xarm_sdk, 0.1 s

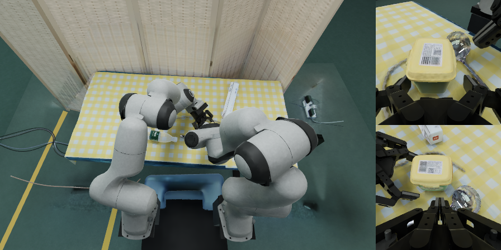R 364 -115 93, 43 -34 -84, -63 -77 -1, 1. L 456 -124 43, -54 -61 -57, -76 65 2, 85. Camera -139 26 1145, 49 -1 -87, 1 -100 3
right.set_servo_cartesian([364.5, -115.0, 93.1, -179.5, -33.1, -39.5])
right.set_gripper_position(13)
left.set_servo_cartesian([456.2, -123.6, 42.9, 177.8, -54.9, -128.8])
left.set_gripper_position(850)

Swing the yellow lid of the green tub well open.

right.set_servo_cartesian([375.2, -112.6, 59.6, -180.1, -29.7, -40.2])
right.set_gripper_position(0)
left.set_servo_cartesian([459.7, -130.9, 31.9, 180.2, -55.9, -130.6])
